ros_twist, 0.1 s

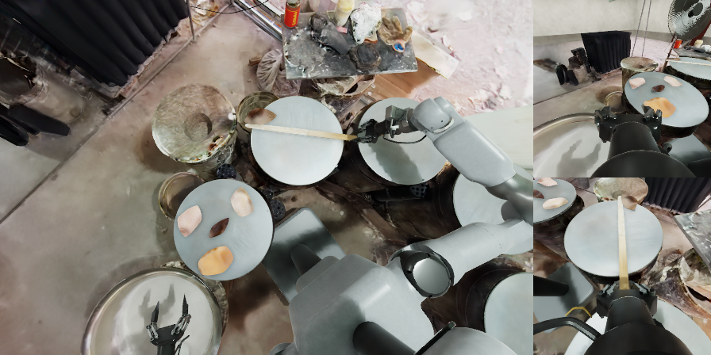R 383 -456 825, 32 34 -88, 71 -70 -1, 26. L 299 449 905, 75 -30 -59, -37 -93 0, 88. Camera 351 14 1675, 12 -10 -99, -59 -81 0

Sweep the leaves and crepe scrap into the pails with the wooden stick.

right_twist: {linear: {x: 0.373, y: -0.245, z: -0.004}, angular: {x: -0.02, y: 0.08, z: -0.02}}
right_gripper: {position: 0.000}
left_twist: {linear: {x: 0.000, y: 0.000, z: 0.000}, angular: {x: 0.00, y: 0.00, z: 0.00}}
left_gripper: {position: 0.088}
